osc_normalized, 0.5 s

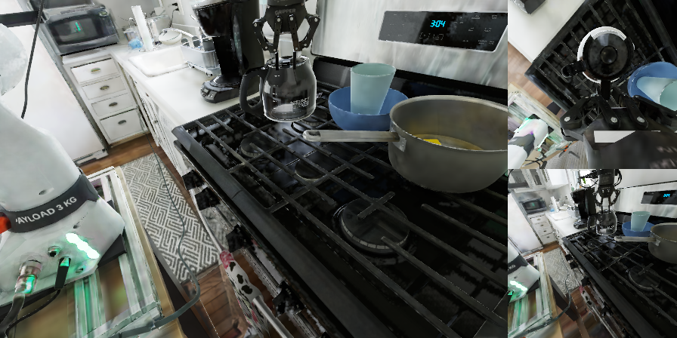R 515 -1 192, 0 6 -100, 76 -65 -4, 34. Camera 152 -463 356, 36 70 -61, 83 -54 -13

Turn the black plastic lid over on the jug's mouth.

[-0.036, -0.052, 0.076, 0.268, -0.234, 0.363, 0.23]
